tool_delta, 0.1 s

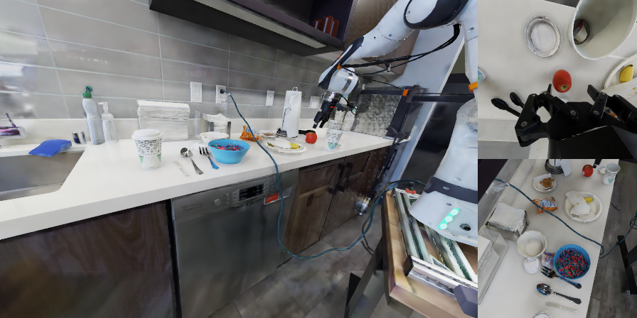R 512 152 1042, -15 98 15, -76 -2 -65, 88. Camera 259, 3 36 93, 100 -8 0

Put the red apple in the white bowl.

R489489511502494500499
